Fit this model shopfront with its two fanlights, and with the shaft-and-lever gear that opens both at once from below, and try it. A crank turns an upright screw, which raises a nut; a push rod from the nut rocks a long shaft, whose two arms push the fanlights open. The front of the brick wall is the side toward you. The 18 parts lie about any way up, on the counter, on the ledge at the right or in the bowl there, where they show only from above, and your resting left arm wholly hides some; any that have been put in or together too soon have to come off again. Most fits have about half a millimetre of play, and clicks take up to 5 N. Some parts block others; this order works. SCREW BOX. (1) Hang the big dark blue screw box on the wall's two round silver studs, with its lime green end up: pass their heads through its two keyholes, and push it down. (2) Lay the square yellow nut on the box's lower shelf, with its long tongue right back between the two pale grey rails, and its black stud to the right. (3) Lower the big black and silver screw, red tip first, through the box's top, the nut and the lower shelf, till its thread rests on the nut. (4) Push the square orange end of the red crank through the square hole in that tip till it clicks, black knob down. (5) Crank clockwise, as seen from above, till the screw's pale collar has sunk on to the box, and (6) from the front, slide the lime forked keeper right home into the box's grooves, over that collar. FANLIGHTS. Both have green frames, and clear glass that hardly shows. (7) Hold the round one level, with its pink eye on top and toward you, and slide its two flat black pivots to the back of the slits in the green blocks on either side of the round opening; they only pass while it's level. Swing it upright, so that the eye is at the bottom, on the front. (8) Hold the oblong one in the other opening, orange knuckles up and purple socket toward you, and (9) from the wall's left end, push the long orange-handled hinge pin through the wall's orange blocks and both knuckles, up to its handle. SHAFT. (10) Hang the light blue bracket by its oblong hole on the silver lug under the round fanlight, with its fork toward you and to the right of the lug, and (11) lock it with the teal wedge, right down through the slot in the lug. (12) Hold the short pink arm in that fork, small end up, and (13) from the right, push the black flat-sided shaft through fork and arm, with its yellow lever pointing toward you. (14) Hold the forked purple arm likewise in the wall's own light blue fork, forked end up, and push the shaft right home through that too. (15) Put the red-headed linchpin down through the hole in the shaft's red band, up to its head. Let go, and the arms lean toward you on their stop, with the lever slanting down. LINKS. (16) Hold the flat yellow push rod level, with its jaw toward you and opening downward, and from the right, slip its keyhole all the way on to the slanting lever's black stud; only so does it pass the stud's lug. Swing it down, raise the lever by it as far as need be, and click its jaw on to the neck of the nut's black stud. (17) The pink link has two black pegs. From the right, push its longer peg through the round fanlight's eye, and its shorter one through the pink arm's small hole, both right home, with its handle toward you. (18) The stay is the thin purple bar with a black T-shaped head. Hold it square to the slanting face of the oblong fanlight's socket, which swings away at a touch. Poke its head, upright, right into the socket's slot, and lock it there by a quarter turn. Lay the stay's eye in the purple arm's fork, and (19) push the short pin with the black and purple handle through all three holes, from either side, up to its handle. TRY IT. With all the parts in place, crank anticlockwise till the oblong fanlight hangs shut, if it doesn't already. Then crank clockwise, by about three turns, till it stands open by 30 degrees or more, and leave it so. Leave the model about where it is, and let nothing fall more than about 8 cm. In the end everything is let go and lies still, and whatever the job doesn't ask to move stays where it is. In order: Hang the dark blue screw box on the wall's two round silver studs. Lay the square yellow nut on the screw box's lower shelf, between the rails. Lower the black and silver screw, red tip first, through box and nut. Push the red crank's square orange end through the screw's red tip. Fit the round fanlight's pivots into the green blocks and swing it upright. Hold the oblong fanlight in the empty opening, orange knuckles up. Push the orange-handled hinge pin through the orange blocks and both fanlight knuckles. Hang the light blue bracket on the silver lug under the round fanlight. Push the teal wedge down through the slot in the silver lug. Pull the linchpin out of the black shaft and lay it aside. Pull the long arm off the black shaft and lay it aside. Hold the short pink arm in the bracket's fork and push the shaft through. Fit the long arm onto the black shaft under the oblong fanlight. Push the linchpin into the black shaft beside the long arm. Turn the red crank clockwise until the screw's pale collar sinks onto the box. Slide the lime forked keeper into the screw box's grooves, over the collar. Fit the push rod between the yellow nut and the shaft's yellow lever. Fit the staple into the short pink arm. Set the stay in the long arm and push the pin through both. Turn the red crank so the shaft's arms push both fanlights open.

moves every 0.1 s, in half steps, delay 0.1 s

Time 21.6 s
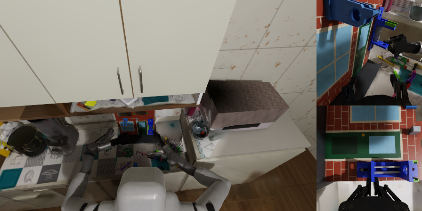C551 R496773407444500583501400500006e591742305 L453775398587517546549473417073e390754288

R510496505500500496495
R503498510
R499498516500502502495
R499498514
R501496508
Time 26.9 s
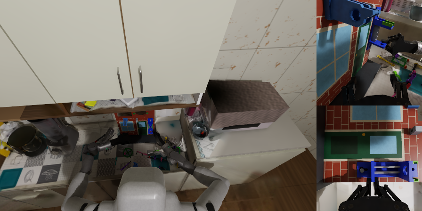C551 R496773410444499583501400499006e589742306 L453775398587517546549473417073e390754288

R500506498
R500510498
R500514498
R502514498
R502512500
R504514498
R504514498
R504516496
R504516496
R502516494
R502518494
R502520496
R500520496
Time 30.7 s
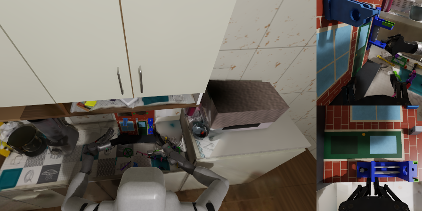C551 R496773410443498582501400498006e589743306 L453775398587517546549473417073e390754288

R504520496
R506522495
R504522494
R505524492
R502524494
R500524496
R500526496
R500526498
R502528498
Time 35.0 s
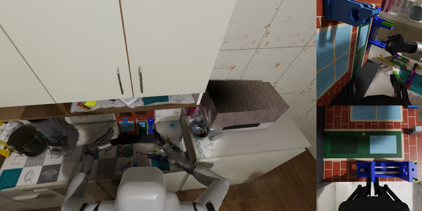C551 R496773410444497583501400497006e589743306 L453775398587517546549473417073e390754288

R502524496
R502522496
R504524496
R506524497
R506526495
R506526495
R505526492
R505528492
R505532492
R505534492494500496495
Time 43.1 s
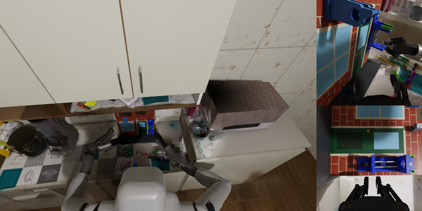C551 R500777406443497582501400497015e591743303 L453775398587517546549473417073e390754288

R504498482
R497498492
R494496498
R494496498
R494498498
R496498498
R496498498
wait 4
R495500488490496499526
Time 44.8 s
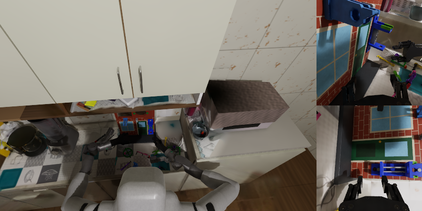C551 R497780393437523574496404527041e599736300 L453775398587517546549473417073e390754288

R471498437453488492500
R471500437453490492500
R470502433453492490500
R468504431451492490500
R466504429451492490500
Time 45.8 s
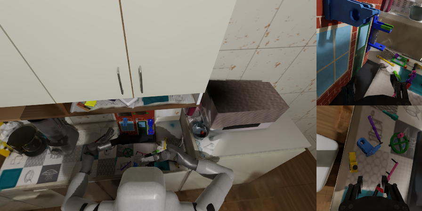C551 R482790351445583504468475591041e591729315 L453775398587517546549473417073e390754288

R490528473461490483500
R495528486467492485500
R494530498483496491500
R486530499496500496500
R492520497
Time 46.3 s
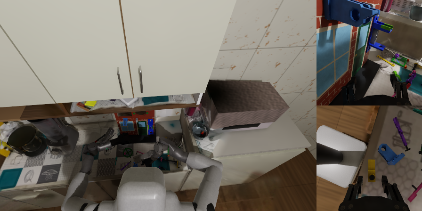C551 R479796346454587481461499592041e581729323 L453775398587517546549473417073e390754288

R498508498e498494506
R502502504e499490506
R503500506
R502500504
R502500504
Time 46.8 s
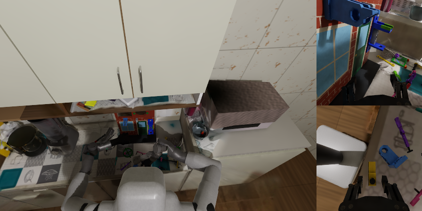C551 R478798346454587481461500592041e580729324 L453775398587517546549473417073e390754288

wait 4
R494510498498500500500
R488522495496500500500
R483530489494500501500
R483530489494500501500
R487524489496500500485
R491516491498500500485
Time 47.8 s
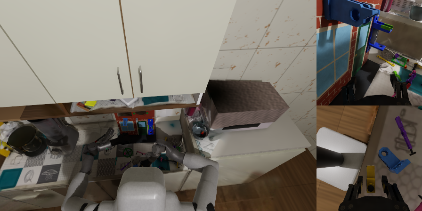C551 R475804345454586478461502592036e577732324 L453775398587517546549473417073e390754288

R495510494500500500465
R496508496500500500472
R498504496500498500484
R498504496500498500484e498494504
R500504496498500498484
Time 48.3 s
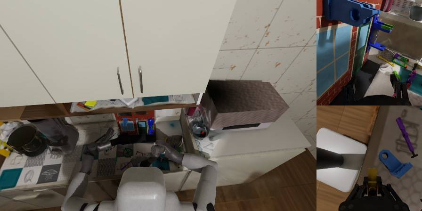C551 R474804345453586478461502592017e576732324 L453775398587517546549473417073e390754288

R502504496
R502504496
R502504498
R502504498
R502504496
R502504496
R502504496
R502504496
R502504496
R502504496
R502504496
R502504496
R502488498 L497512510498488502478
R502470498 L496522518498478504478
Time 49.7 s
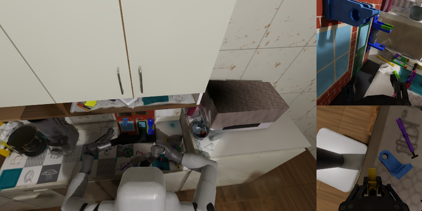C551 R475804345454586478461503592017e576731325 L453775399586518548551473418069e391754286

R510448503502502502490 L505530510496466504486
R519434510506506504490 L509532507494454501500
R547424518508516505490 L537516467497450492500
R566416524509522507490 L558498437499450484500
R575406534511528511490 L576482408506456474500
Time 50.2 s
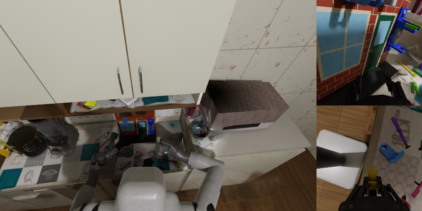C551 R485790347451586486471500596017e588726320 L457781397558518579580470448051e401762267

R577398541513532515490 L583468399514460471500
R564396550512538521490 L570470412521464468500
R549398556510542525490 L552470428525468464500
R519410560505542531490 L522476452525472466500
R497422562503542536490 L507480466525474470500
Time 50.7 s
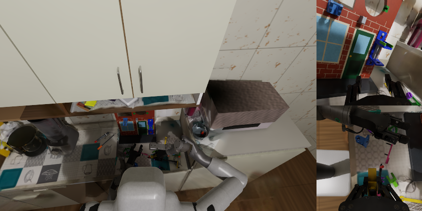C551 R499765360435575513508490599017e604722305 L471770379529485594583455467051e421766243

R473438556499538540490 L497484484520480478500
R461448555497536540490 L499490492515488483500e507506513
R449456552492536542490 L499490510509494493500e484510527
R447462552490536541490 L510494523
R448470550488534541490 L505494516
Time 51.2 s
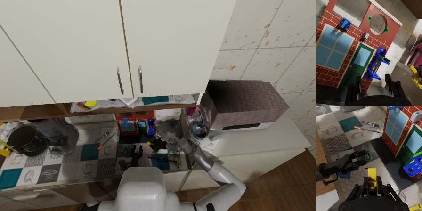C551 R489753375421550536544504590017e601734299 L470766379517471594581449470051e427767243

R450472548486532543490 L501500506
R456480546482532543490 Le477500510
R460486547479534540490 Le473500512
R466494543477534538490
R471498540475532538490
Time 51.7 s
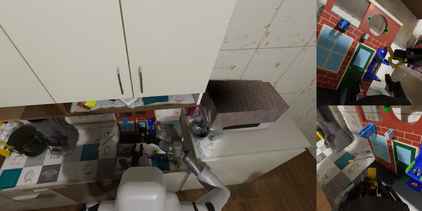C551 R479749387421529555562536570017e586751296 L470766379517471594580449470051e425768246

R479510536471532536490
R483516533469534536490
R488524527469532532490 Le481500508
R490530519467530529490e442532477 Le481500508
R495530514470526524490
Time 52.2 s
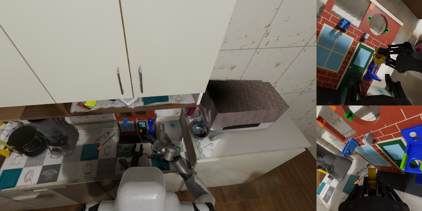C551 R475756395433526569563570535017e570762290 L470766379517471594581449470051e424768246

R496526506474520518490
R498518504481516514490
R498516502483512513490
R500506502491506507490
R500496502
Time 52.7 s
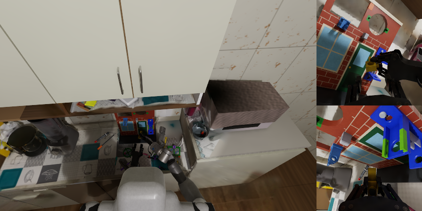C551 R475762395438531572558580515017e562766286 L470766379517471594581449470051e423768247

R500492504
R500492502
R500492502
R500492502
R500492502
R500494502
R500494502
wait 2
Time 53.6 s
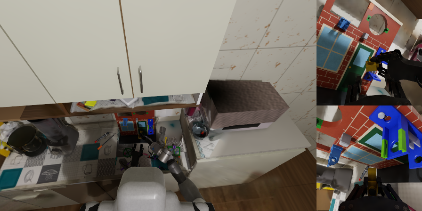C551 R475762396438531573558580515017e562766286 L470766379517471594581449470051e423768247

hold
hold
L501496512
L504492526
L505488533
L503488532
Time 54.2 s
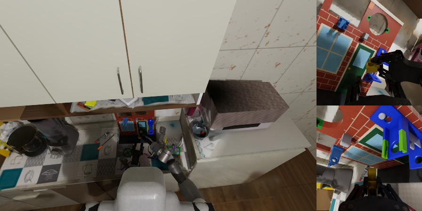C551 R475762396439531573558580515017e562766286 L471765383517471594581449470051e423769250

L503488532
L503488532
L502490524502498500485e494504528
L501494514502498500485e490502521
L505498506500502502460
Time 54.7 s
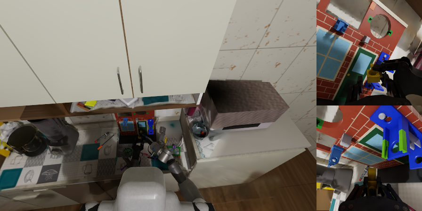C551 R475762396439531573558580515017e562766286 L472763390516470594581449470042e424771256

L502498504500502500462
L500498502500500500473
L500498500500500500473
L500498500500500500473
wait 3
R500502498500500500514
R500500498500500500512
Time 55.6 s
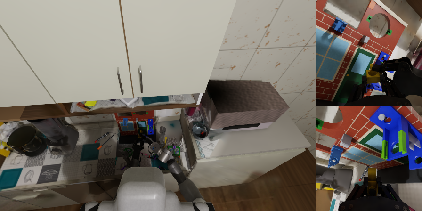C551 R475761396439530573558580515018e562766286 L472763390517471594581449470028e423771257

R500502496498500500509
R502504498
R507500493
R513498489
R522496482
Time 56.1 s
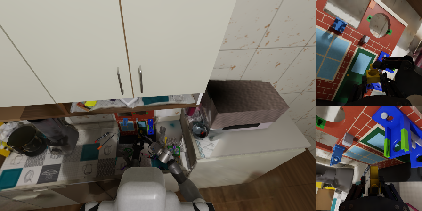C551 R475760394438531572557581515028e563766285 L472763390517471594581449470028e423771257

R528494476
R528492472
R528492472
R519498484
R510504497
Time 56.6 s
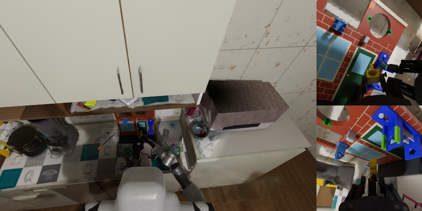C551 R481758388438531572557581515028e567766280 L472763390517471594581449470028e423771257

R504504500
R504502500
R504504500
R504504502
R504502502
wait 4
R502500496505494490500
R504496494508488481500
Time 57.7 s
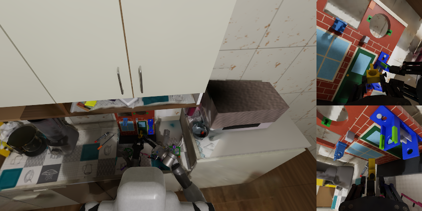C551 R482759388438532572559579516028e569765281 L472763390517471594581449470028e423771257

R509488493514482471500
R511484493519476465500
R514486497521472460500
R518484502522472458500
R520484506523470460500
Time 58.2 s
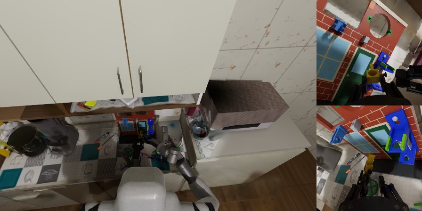C551 R485757386436543563575552540028e580758290 L472763390517471594581449470028e423771257

R519486508525468460500
R525494512525468460500 Le489500507
R525494514525468462500 Le487500507
R528498520525468462500
R528498522525466462500
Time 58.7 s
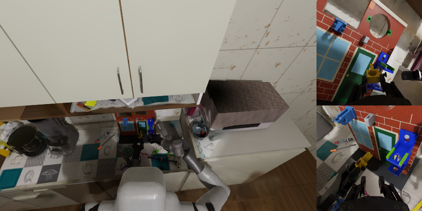C551 R490756388434551555571517568028e591745301 L472763390517471594581449470028e422770258

R530500525525466462500e542410544 L503506508488502503490
R530500527525466464500 L507510515475504506490
R534504531525466464500 L511506517465506507490
R534504531525464466500 L512506521459506509490
R533508533525462466500 L519496516455508510490
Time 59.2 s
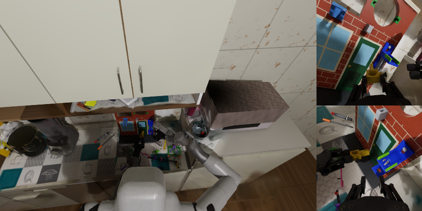C551 R498757395436562546540476588028e599724311 L475768394521498598583447481028e422771261

R535510535525464466500 L521490512451508512490
R535512535525464468500 L536470499454506516490
R533512535525462470500 L551454488456506520490
R531516535523460470500 L575466470483506531490
R531520535523460470500 L586484461512504543490
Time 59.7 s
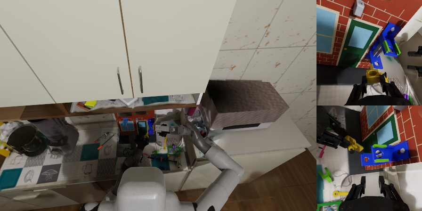C551 R506760403440569540501451587028e599714316 L483765392522539590590457496028e429772271

R531522535523460470500 L573530466524500544490e476496524
R531524533521460470500 L549542486535496539490e464494527
R529526533521458470500 L514546503537488535490
R529528533519458469500 L503538508538484527490
R528532528516458471500 L493526509532484521490
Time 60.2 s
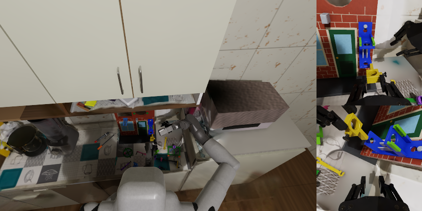C551 R515767412447579532450441564028e592709323 L493769390502512599600493499028e428772278

R526532526516458473500 L493520507527488516490
R522532522514466477500 L494510518515492509490
R519528518512472479500 L498508526
R513522511507476485500 L497500532
R507516507505482488500 L495500532
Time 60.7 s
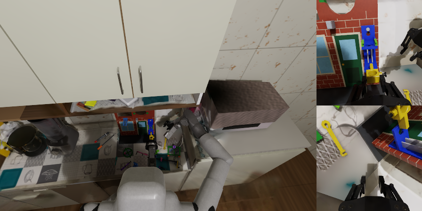C551 R521774417454585526423447537028e585707328 L492772395496500600600500504028e430771281

R504510504503492492500 L496500520
L497500508e493496513
Le491498509
hold
L496504500
